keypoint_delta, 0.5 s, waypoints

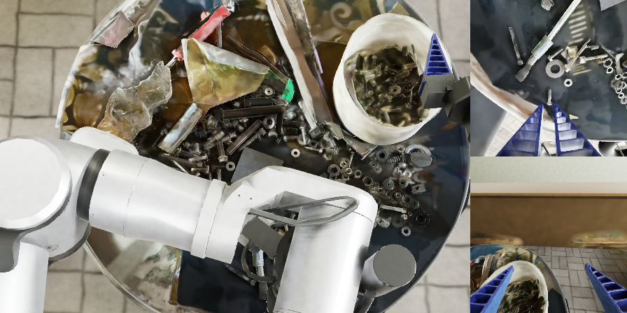R 286 681 327, -6 29 95, 100 0 7, 103. L 91 834 51, 1 100 -1, 66 0 75, 17. Camera 879, 0 97 26, 100 0 0

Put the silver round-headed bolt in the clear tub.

L505504498498500497503500505
